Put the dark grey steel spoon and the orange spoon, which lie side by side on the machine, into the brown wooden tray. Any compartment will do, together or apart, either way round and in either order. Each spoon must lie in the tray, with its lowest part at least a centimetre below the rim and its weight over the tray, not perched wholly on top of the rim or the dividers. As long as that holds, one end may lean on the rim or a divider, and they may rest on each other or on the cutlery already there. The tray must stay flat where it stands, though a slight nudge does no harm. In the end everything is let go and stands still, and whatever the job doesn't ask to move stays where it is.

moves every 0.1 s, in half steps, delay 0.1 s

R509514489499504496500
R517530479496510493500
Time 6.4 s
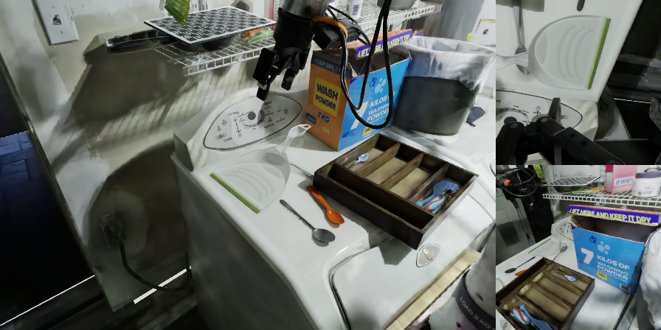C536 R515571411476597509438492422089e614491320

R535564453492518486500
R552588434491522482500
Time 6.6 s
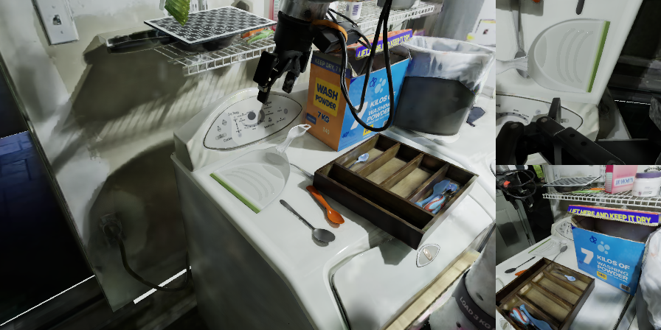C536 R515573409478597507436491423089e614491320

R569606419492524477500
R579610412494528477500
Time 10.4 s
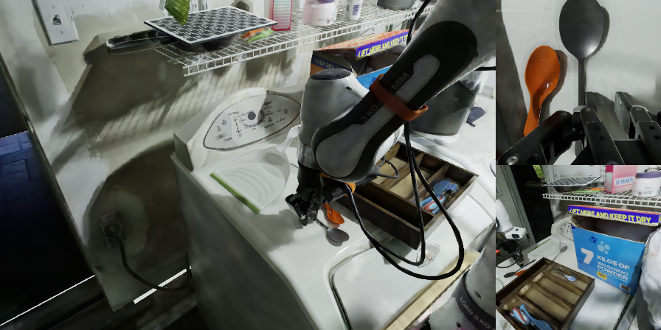C536 R537637385499600501418500443027e601491329

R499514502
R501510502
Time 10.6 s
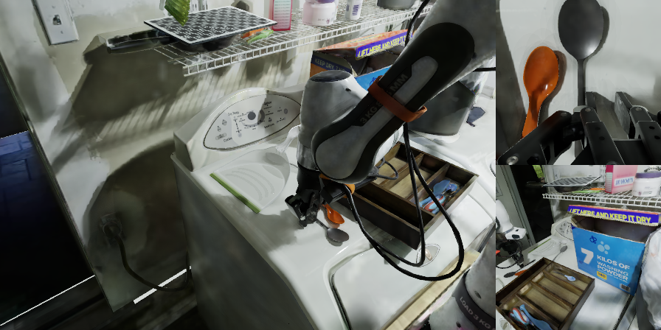C536 R536637385499600501418500443027e600491330

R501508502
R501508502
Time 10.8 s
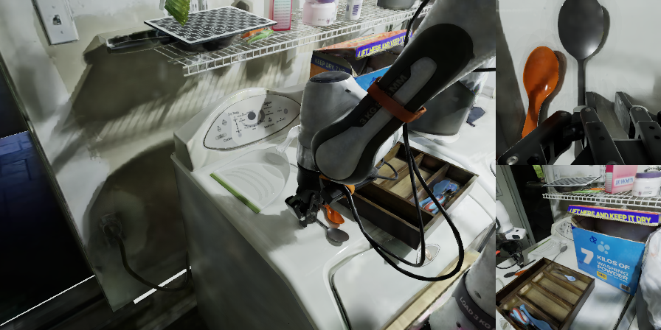C536 R537638385499600501418500443027e600491330

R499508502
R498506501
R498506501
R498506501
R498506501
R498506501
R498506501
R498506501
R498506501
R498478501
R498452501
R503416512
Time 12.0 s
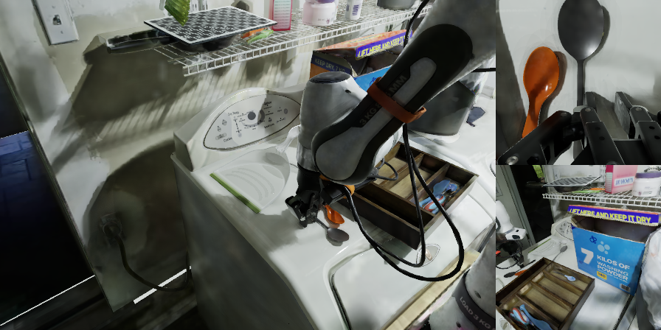C536 R537638385500600501418500443027e600491330

R510384522
R517422531498502501500
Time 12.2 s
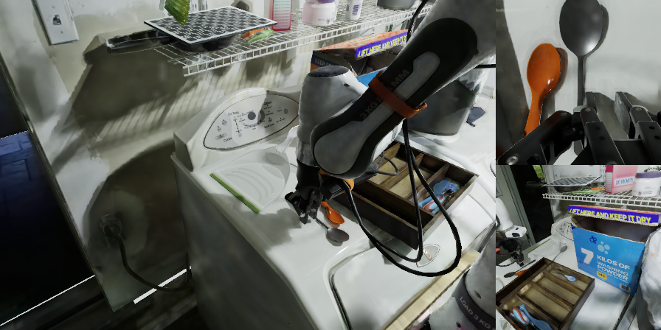C536 R536634386501600501417501444027e602491328

R521470531
R524514527
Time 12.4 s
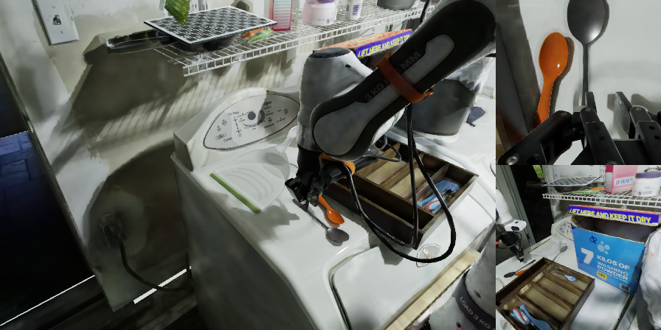C536 R537628389500600502416501445027e605491324

R522530519
R512538513
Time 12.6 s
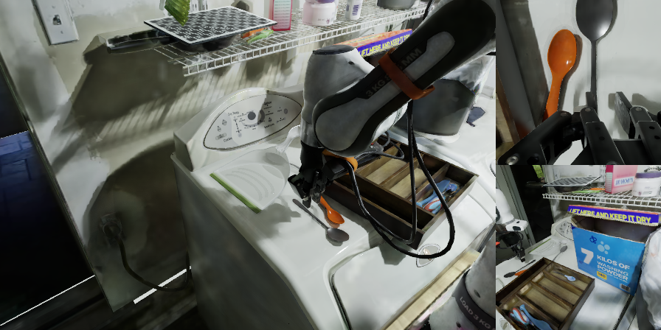C536 R539628391500600501416501446027e605491325

R506538507
R503534503
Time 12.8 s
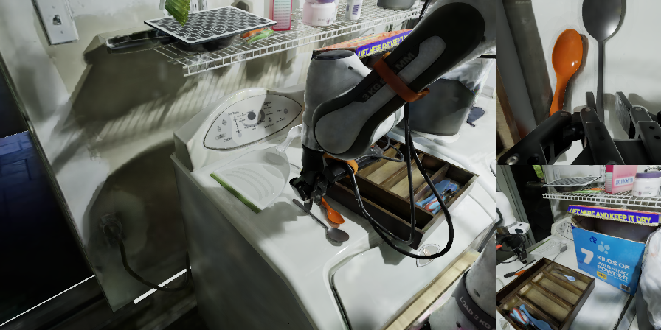C536 R540631391501600500415501447027e603491327

R502528501
R503522503
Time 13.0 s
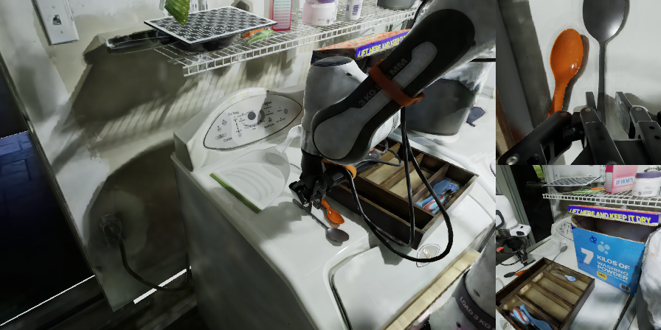C536 R540634391501600500416501446027e602491330

R503518503
R503518503
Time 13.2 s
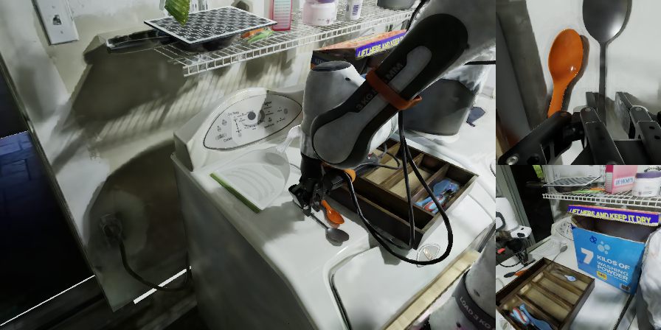C536 R539636391501600500416500446027e600491331

R505514503
R505512503
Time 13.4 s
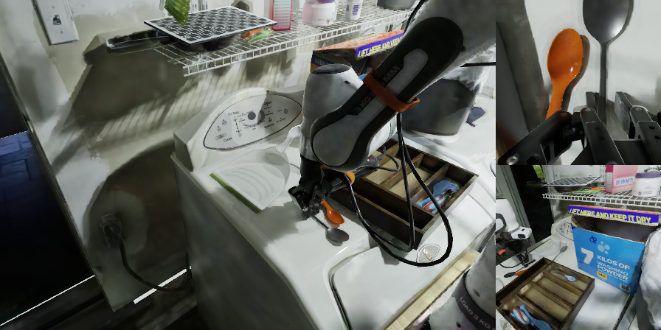C536 R539637391501600500416500446027e599491333

R505508503
R505506503
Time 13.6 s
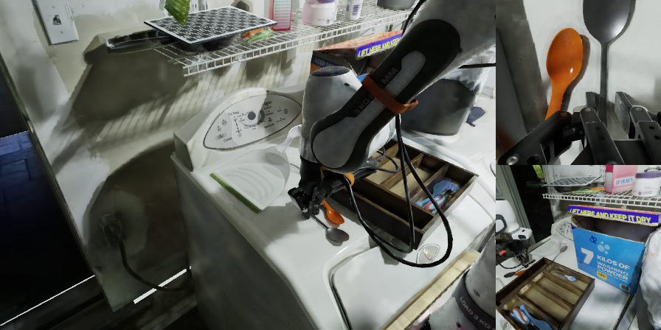C536 R539638392500600500416500446027e599491333

R507506502
R506506500
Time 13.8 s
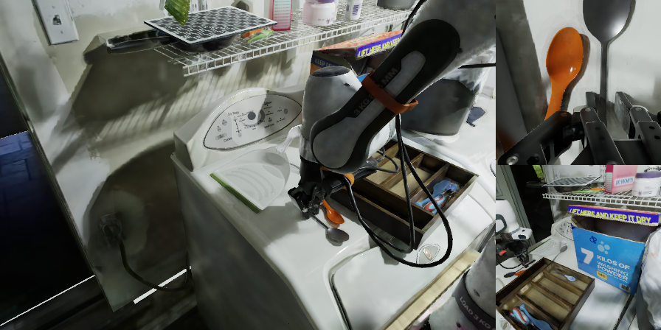C536 R539638392500600500416500446027e599491333

R506506500
R506506500
R506506500
R506506500
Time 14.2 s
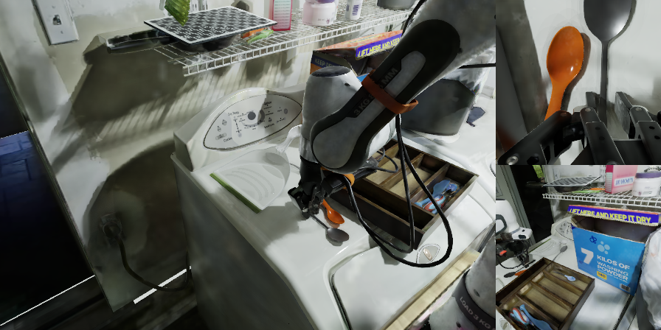C536 R539638392500600500416500445027e599491333

R506506498
R505506496
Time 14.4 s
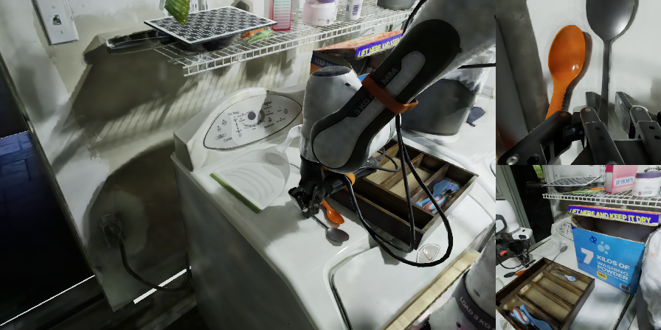C536 R539638392500600500417500445027e599491333

R505506496
R505506496
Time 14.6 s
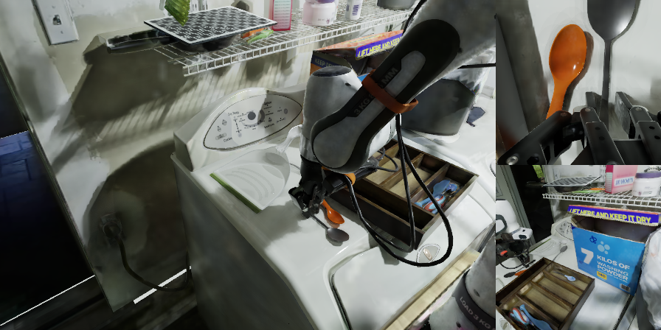C536 R539638392500600500417500444027e599491333

R505506495
R505506495
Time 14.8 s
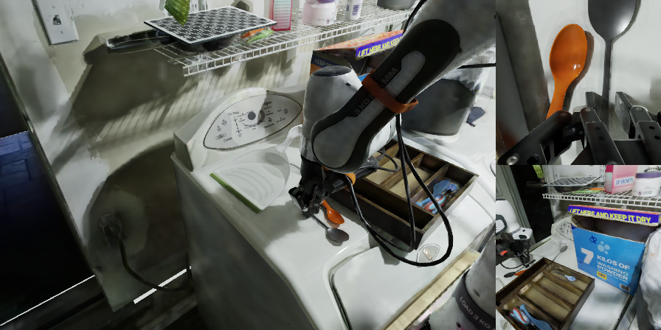C536 R539638392500600500417500444027e599491333

R505502495499502498474
R505498495499502498474
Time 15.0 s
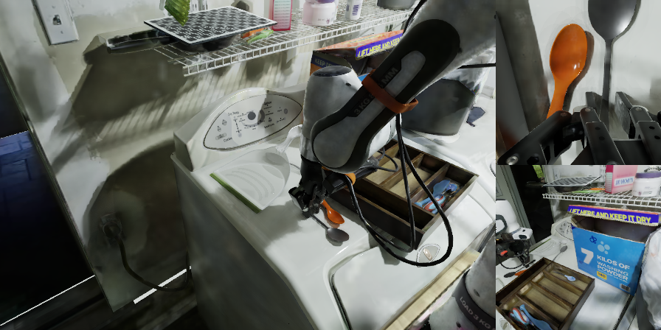C536 R539638392500600500417500444025e599491333

R500500500500500500477
R500500500500500500487
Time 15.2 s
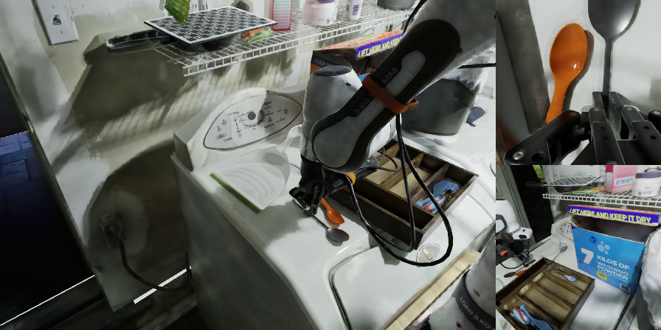C536 R539638392500600501417500444011e599491333

R500510500500500500492
R500510500500500500492
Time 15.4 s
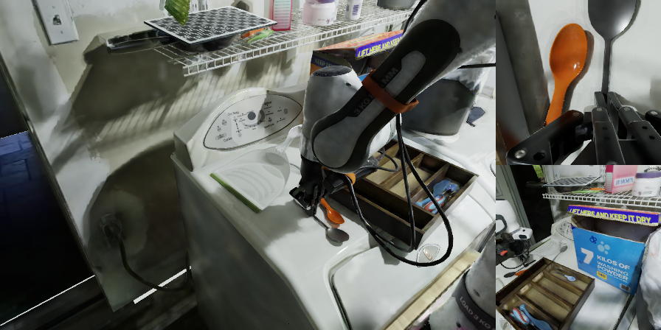C536 R539638392500600501417500444009e599491333

R500510500500500500492
R500510500
R500510500
R500510500
R500510500
R500510500
R500510500
R500510500
R500510500
R500510500
R500510500
R500510500
R500510500
R502488499
R501466498
R527428501
R552388502500496500492
R593380507500492500492
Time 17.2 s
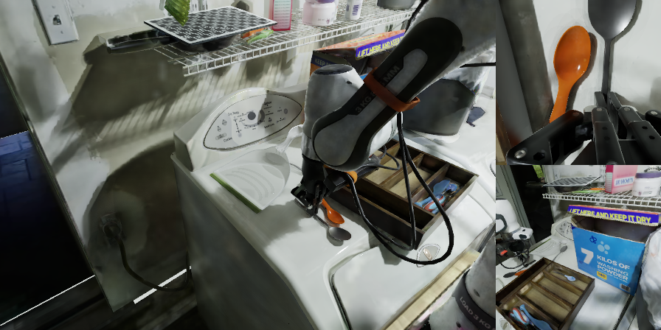C536 R541636393501600500417500444009e601491331

R627388508503490503492
R654416507503488503492
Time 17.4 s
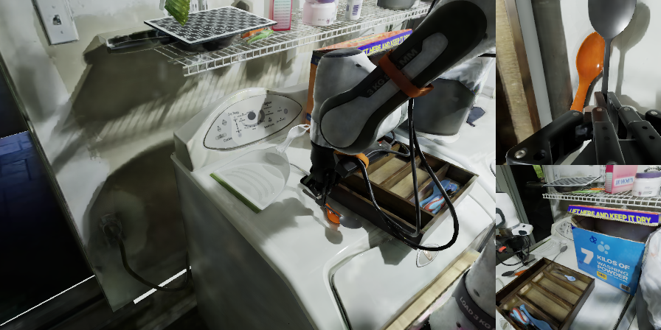C536 R547629395501600499418500442009e607491325

R667442503503486503492
R645460499502486501492
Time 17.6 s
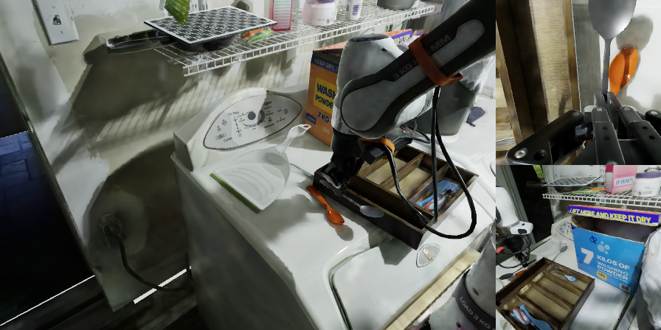C536 R559624397501600499420500440009e614492317

R617470496502488501492
R567474494502490501492
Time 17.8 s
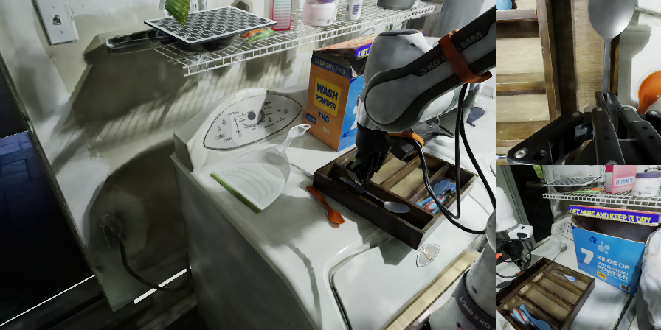C536 R571623397501600499422500437009e619493311

R531476493502494501492
R509476493
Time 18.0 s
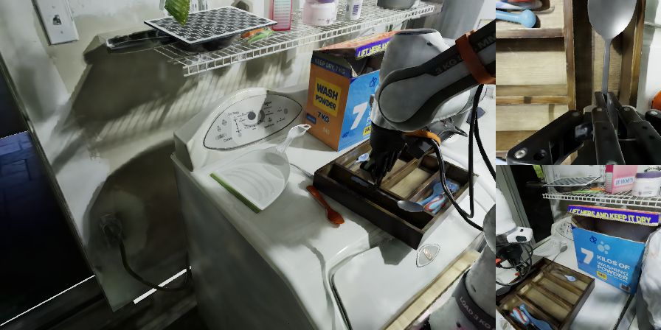C536 R577623397500600499423500436009e621494308

R503478495
R503478497
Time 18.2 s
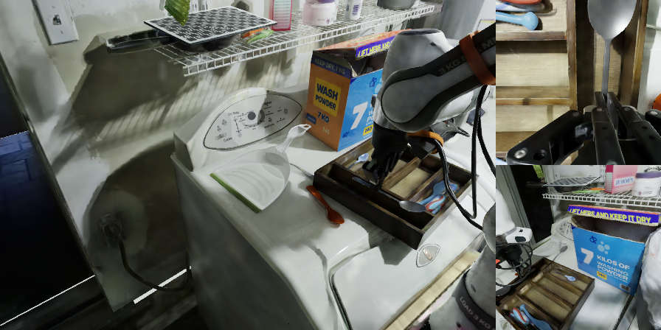C536 R577623397500600499424500435009e621494307

R501478498
R502478499
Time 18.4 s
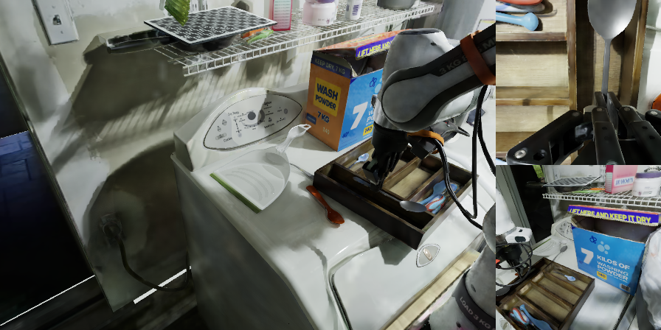C536 R577622397500600499424500435009e621495306

R500484500
R500490500
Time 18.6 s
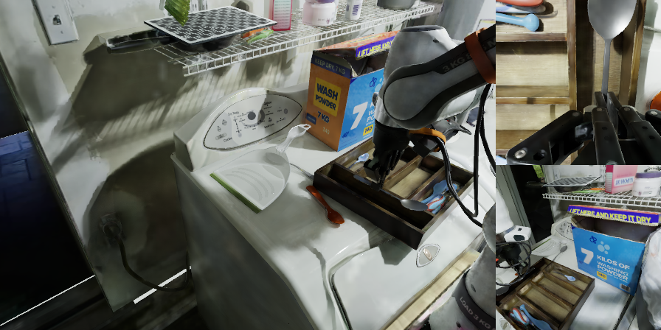C536 R577621397500600499424500435009e622495305

hold
hold
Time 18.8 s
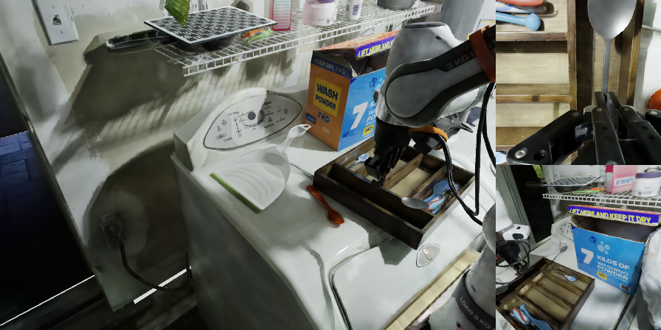C536 R577620397500600500424500435009e623496304

R500504500
R500504500
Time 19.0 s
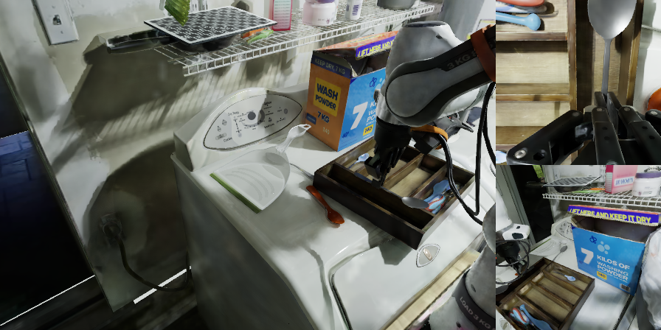C536 R577620397500600500424500435009e623496303

R500504500
R500504500
R501504502
R501504502
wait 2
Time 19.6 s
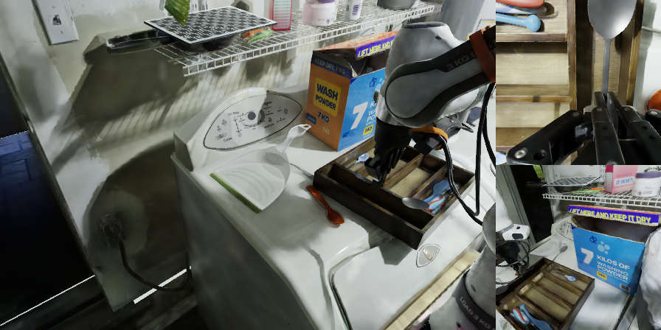C536 R577620396500600500424500435009e623496303

hold
R499498504
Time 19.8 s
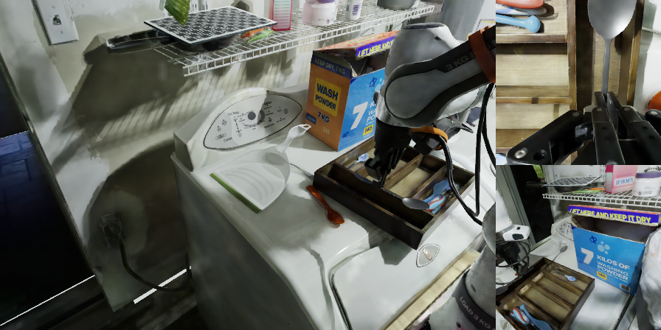C536 R578620396500600499424500435009e623496304

R497498505
R497498505
R497520505
R497544505
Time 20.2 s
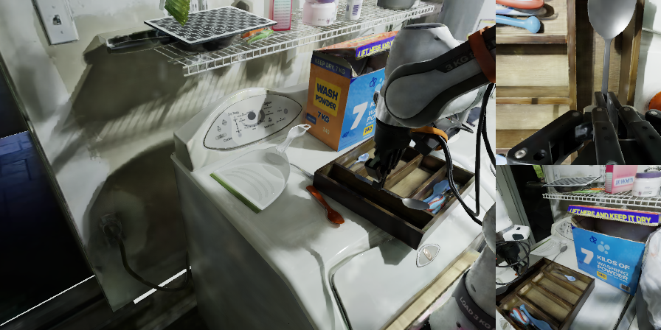C536 R577620396500600500424500435009e622495304

R499568502
R501584498
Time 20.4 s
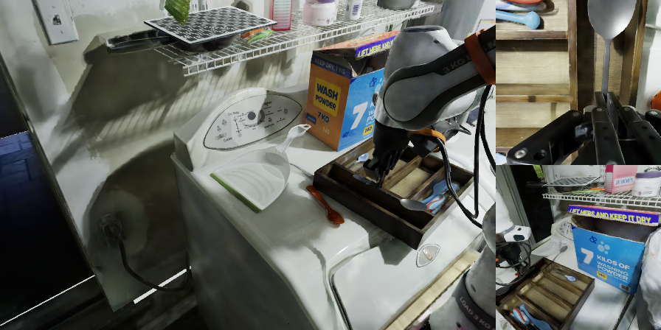C536 R577622397500600501424500435009e621495306

R503576495
R503560495
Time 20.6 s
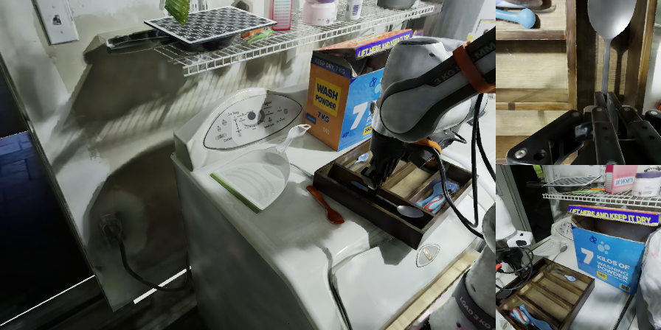C536 R577628397500600501424500435009e619493311

R503536497
R504518499
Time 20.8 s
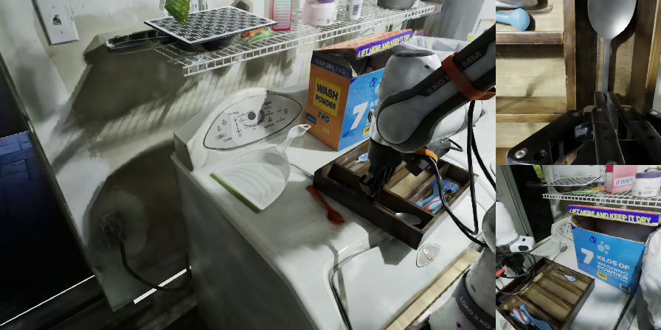C536 R577633397500600500424500435009e616492316

R504508499
hold
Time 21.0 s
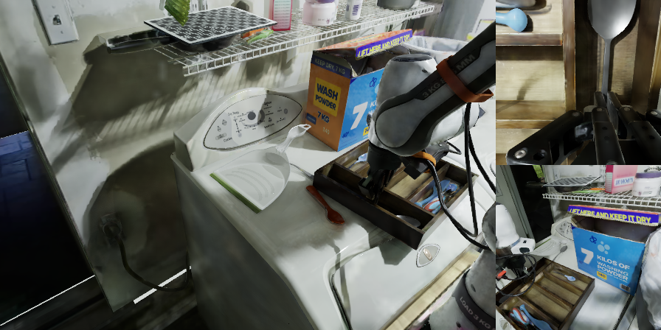C536 R577634397501600499424500435009e615492318

hold
hold
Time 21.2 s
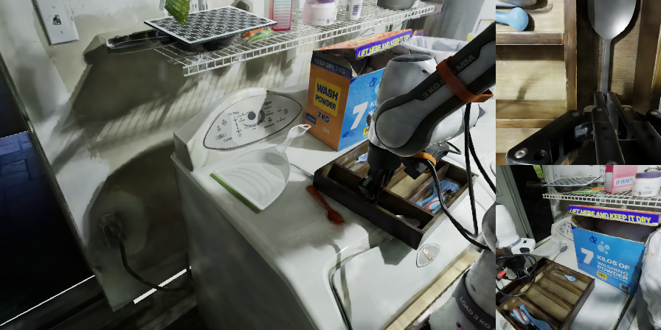C536 R577634397501600500424500434009e615492318

hold
hold
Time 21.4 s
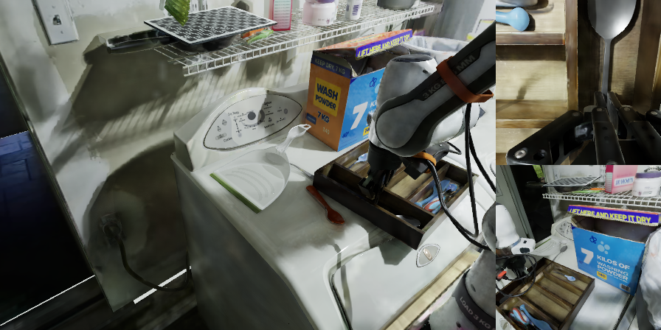C536 R577634397501600500424500435009e615492318

hold
hold
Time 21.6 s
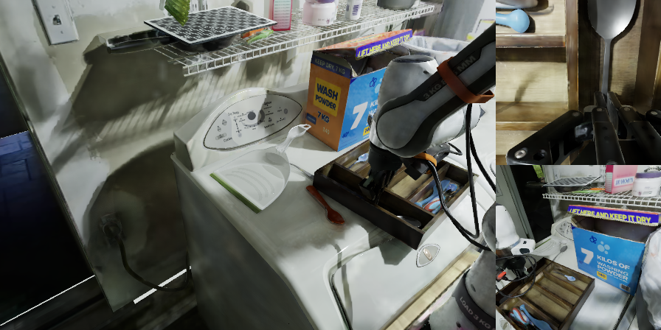C536 R578634397500600500424500435009e615492318

hold
R498496499
R498496499
R498496499500500500514
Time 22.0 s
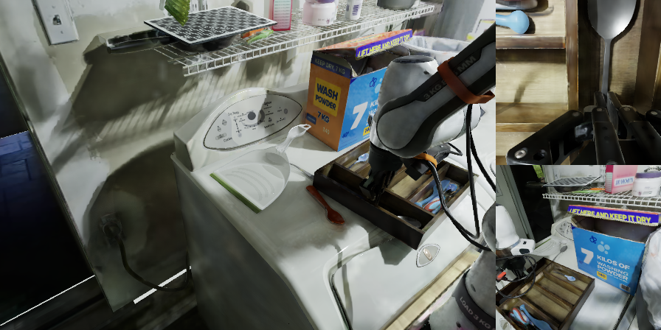C536 R578634397500600500424500435009e615492318

R498498499500500500509
R498498499500500500508
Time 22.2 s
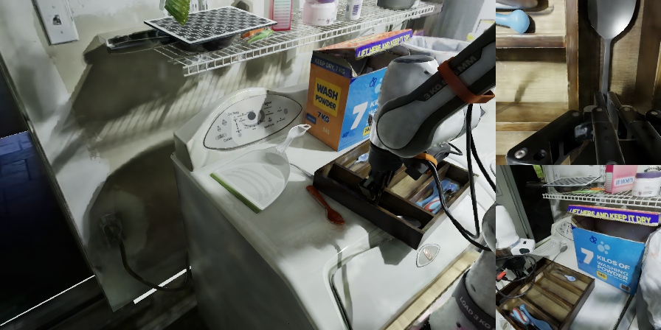C536 R578634397500600500424500435014e615492318

hold
hold
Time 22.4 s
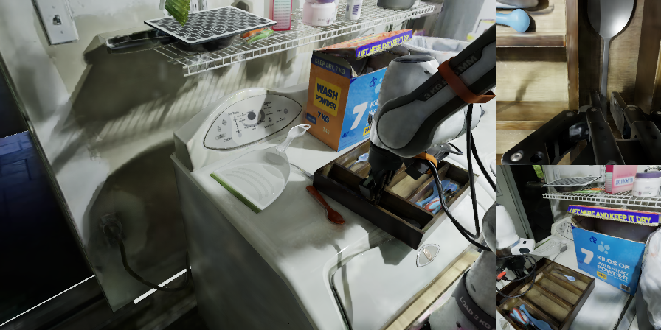C536 R577634397500600500424500435017e615492318

hold
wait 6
R500470500
